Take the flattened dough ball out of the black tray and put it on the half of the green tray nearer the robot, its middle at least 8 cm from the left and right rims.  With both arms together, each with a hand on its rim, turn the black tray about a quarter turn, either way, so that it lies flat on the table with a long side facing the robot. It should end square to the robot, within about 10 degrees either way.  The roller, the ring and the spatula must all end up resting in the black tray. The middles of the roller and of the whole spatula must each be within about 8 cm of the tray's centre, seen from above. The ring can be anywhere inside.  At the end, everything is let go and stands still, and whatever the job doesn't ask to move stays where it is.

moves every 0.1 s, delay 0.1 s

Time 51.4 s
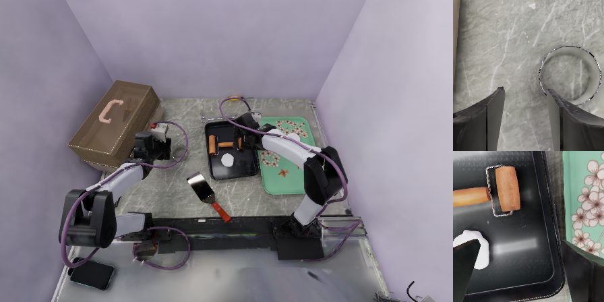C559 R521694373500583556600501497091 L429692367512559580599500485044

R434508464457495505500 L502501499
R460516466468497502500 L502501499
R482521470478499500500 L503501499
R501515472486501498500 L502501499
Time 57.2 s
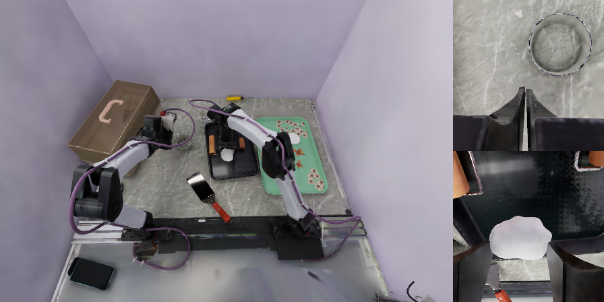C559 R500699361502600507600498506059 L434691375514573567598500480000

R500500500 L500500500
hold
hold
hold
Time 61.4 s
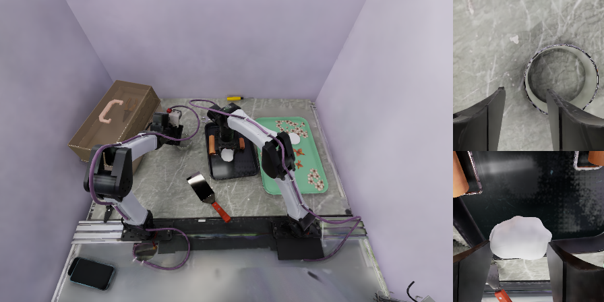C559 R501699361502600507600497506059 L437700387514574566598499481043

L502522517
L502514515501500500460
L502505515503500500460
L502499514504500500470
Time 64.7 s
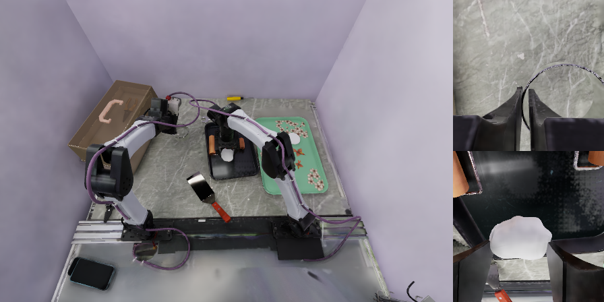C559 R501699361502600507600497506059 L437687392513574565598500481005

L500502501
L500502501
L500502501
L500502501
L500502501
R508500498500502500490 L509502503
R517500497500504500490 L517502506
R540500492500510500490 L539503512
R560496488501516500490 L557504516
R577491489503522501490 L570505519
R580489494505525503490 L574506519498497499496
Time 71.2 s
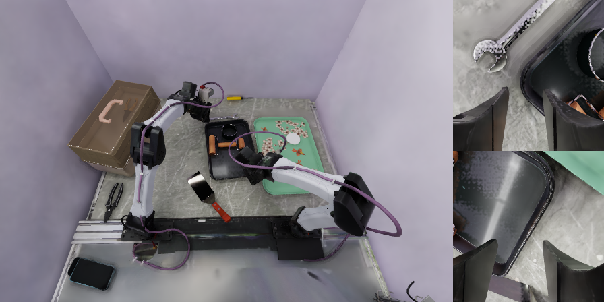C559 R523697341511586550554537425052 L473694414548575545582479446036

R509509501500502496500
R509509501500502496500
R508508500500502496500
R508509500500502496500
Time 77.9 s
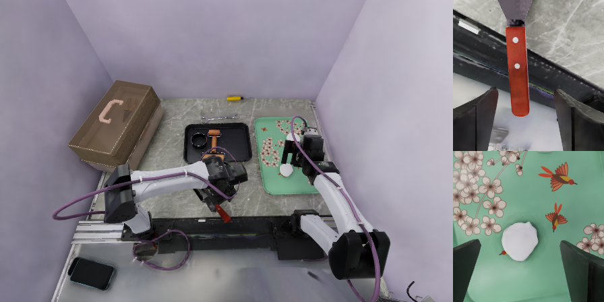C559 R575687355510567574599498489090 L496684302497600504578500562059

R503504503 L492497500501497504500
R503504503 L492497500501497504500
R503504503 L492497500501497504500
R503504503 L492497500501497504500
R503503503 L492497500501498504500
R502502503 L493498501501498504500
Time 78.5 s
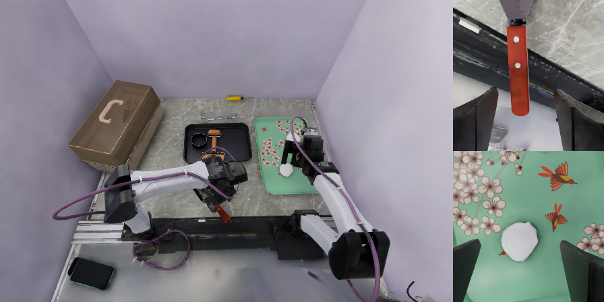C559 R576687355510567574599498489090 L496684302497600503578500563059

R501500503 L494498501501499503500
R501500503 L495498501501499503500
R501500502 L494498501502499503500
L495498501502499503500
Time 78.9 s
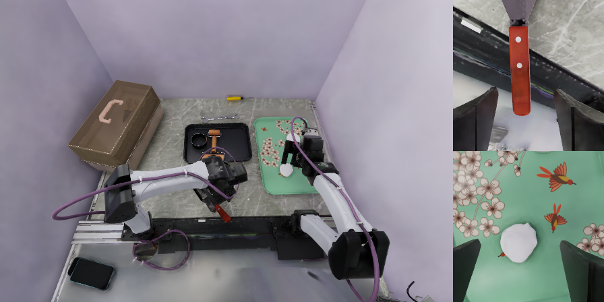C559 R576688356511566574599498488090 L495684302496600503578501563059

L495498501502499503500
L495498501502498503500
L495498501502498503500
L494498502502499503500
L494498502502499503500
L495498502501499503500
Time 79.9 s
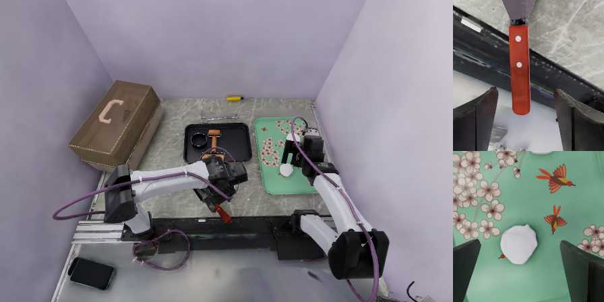C559 R576688356511566575599498487090 L495684301496600503577501563059

L488506503502500503500
L483514506502500503500
L482529506502500503500
L484540506502501502500
L491534507503501500500
L497527507504502498500
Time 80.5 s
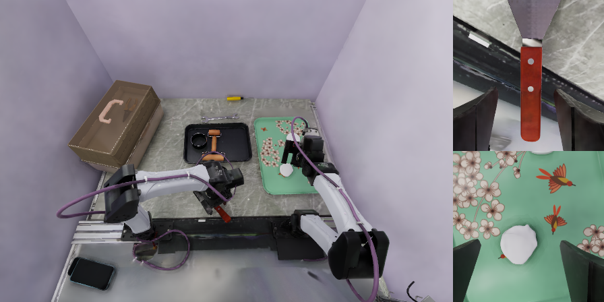C559 R576688356511566575599498487090 L491693301492600501577505563059

L501520508504501498500
L499520507503501499500
L496515506503501501460
L494511505502500502460
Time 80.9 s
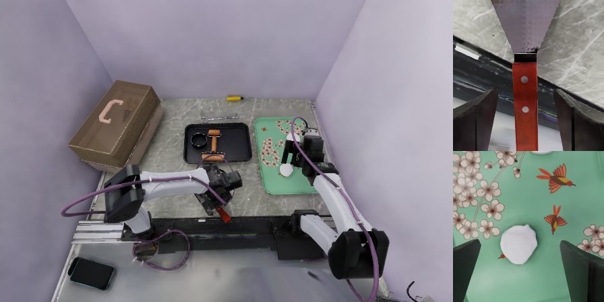C559 R576688356511566575599498487090 L492699301496600503578502563054

L493507505502500503460
L492505504502500503477
L491505504502500503477
L491506504502500503477
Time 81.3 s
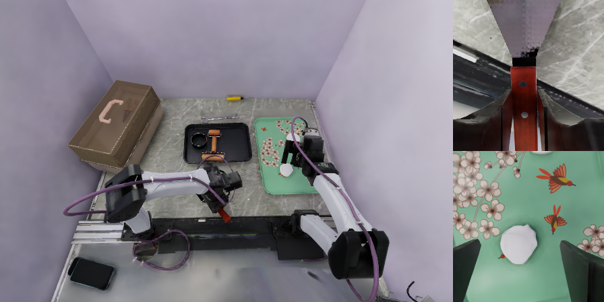C559 R576688356511566575599498487090 L492700301496600503578501563023

L491497504502500503490
L491489504502500503490
L492465504502507503490
L493442505502515503490
L494434518503527502490
L488439529502537502490
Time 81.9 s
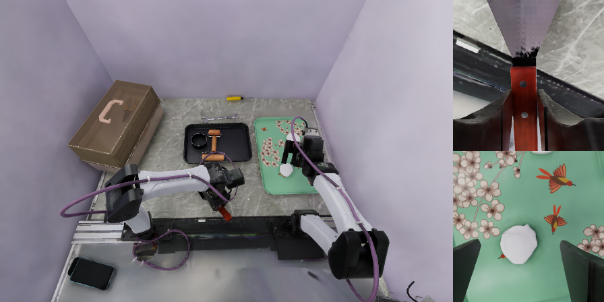C559 R576688356511566575599498487090 L495691302497600504582500557023

L477463548502542505490
L473484562502544507490
L475500570501546508490
L479505572501548507490
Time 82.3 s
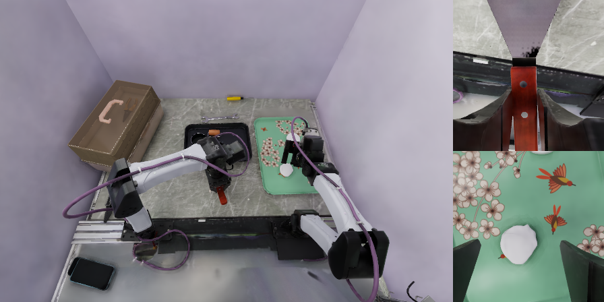C559 R576688356511566575599498487090 L493679317501600506596497528023

L484502573501549504490
L487499574502550502490
L487498575502549501490
L486499575502549502490
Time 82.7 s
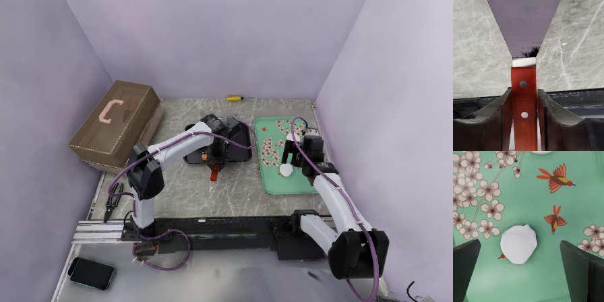C559 R576688356511566575599498487090 L490681340501600506599500488023

L486502570501548502490
L486505565501547502490
L487511543500535502490
L489515523499524502490
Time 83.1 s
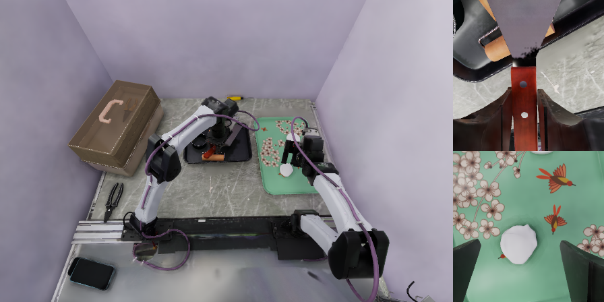C559 R576688356511566575599498487090 L487685366504600507584501446023

L491509506499514502490
L495502502500508501490
L497500501500504500490
L498500502
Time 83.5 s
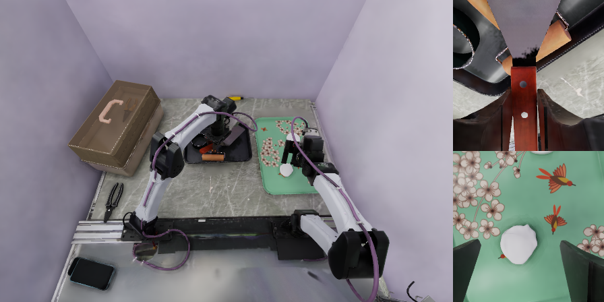C559 R576688356511566575599498487090 L485688367503600505579501438023

L498500501
L498500501
L498500501
L498500501
L498500501
hold
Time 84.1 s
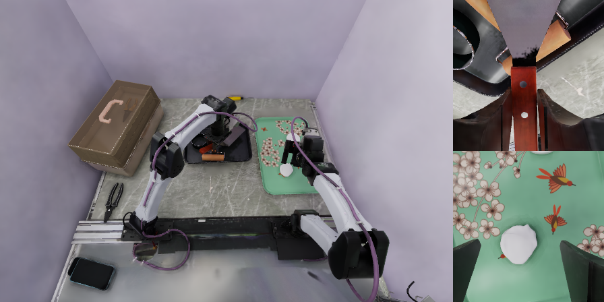C559 R576688356511566575599498487090 L485688367503600505578501437023

hold
hold
hold
hold
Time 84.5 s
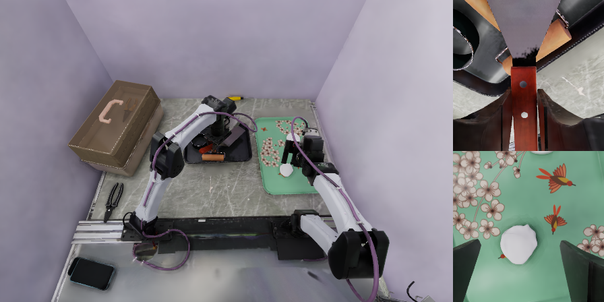C559 R576688356511566575599498487090 L485688367503600504578501437023

L500498501
L500498501
L500497501
L499505499
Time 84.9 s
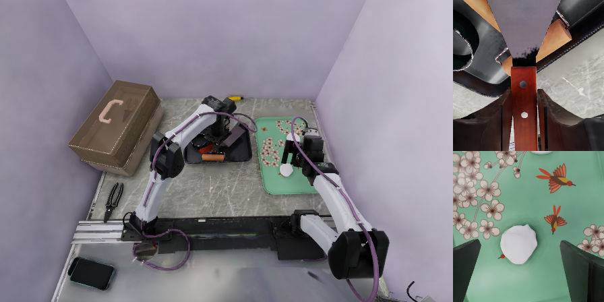C559 R576688356511566575599498487090 L485688367503600504578501437023

L497512498
L496520496
L497518498504500498490
L501508504507500496490
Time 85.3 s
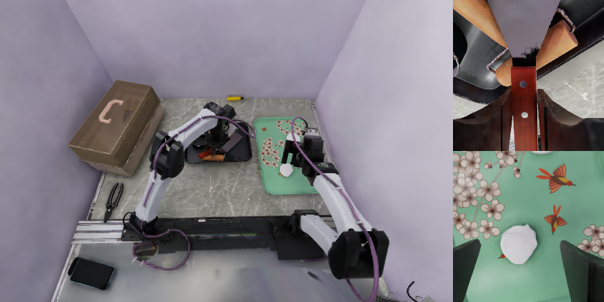C559 R576688356511566575599498487090 L483698364500600500577500437023

L502504505506500496490
L502500505504500498490
L501499504503500499490
L500498503502500499523
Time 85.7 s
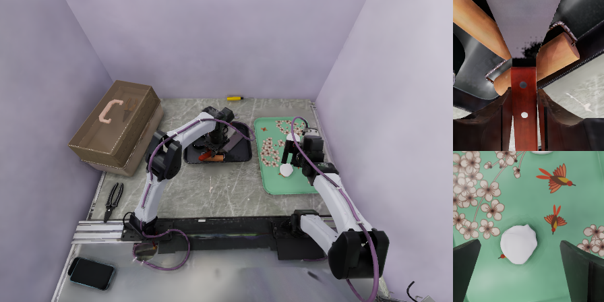C559 R576688356511566575599498487090 L483700365502600504577501437023

L500497502502500499523
L499496501501500500522
L499495501
L498495500
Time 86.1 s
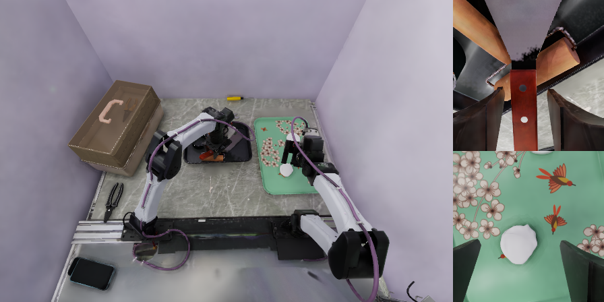C559 R576688356511566575599498487090 L484700365503600505577501436045

L498495500
L498495500
L498486500
L498478500
L498454500502500499500
L498433501504500498500
L480432486504500497540
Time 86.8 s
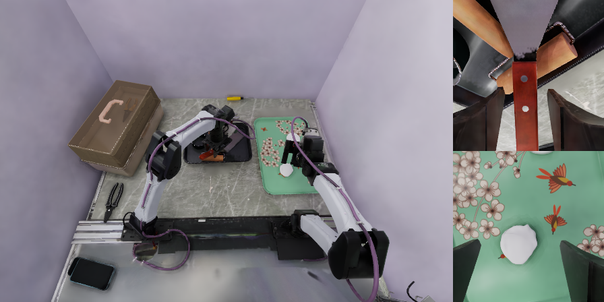C559 R576688356511566575599498487090 L484695366504600506577501436045

L460439469504500497540
L438460451503500498533
L432473450504499496507
L435486455506500494505
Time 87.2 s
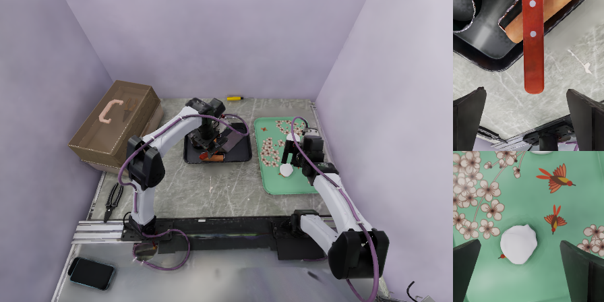C559 R576688356511566575599498487090 L472679356506599509577501437088

L440494460507501493500
L445498463507502494500
L447497464507502494500
L461497474506502495500
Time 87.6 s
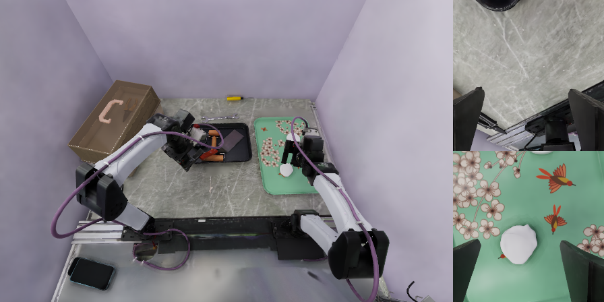C559 R576688356511566575599498487090 L450676340510599514579501438090

L472498481505503496500
L488501492502503498500
L497504497500503499500
L501504500
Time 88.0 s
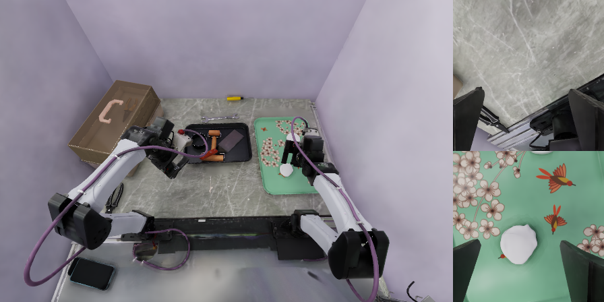C559 R576688356511566575599498487090 L441675333513597520578502438090

L502503501
L501503501
L501503501
L502503500
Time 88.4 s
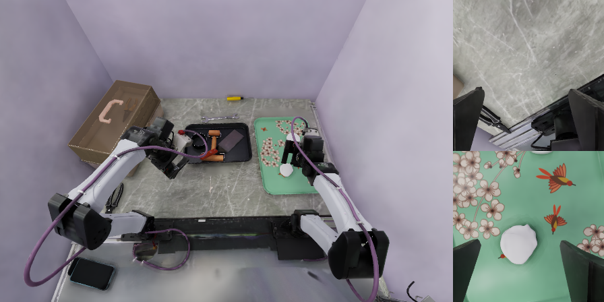C559 R576688356511566575599498487090 L441675333514597520577502437090

L501503500
L501503500
L501503500
L502503501
L501503500
L501502501
L501502500
L501502501
L501502501
L501502501
L501502501
L501502500
L501502500
L500502500
L500502500
L500502500
L500502500
L500502500
L500502500
L500502500
L500502500
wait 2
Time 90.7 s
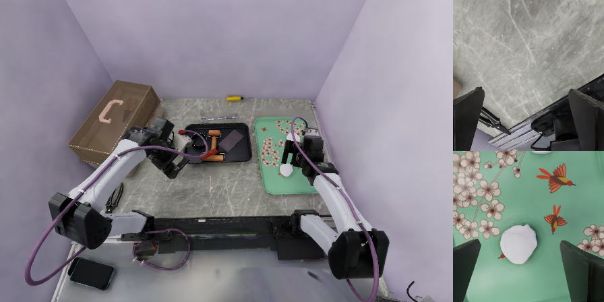C559 R576688356511566575599498487090 L441675333514597519577501437090

hold
hold
hold
hold
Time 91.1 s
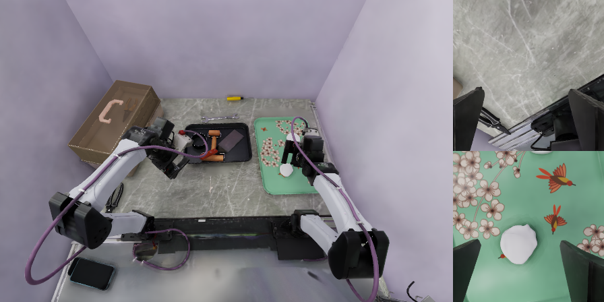C559 R576688356511566575599498487090 L441676333514597519577501437090

hold
hold
hold
hold
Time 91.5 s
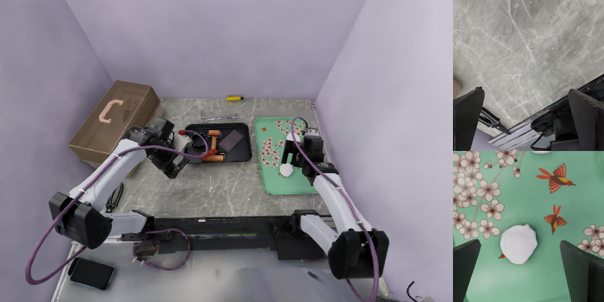C559 R576688356511566575599498487090 L441676333514597519577501437090

done
